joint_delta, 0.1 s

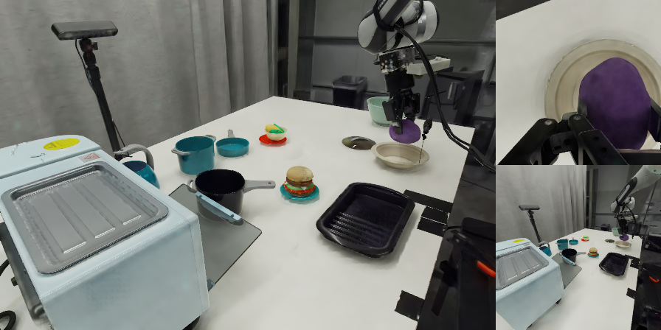R joints -22 33 -28 -101 7 113 -27, 376 -437 109, -31 13 -94, 41 91 -1, 52. Camera 294 502 435, 50 -74 -46, -84 -55 -3

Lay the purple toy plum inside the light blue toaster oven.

R510467503533515390558460
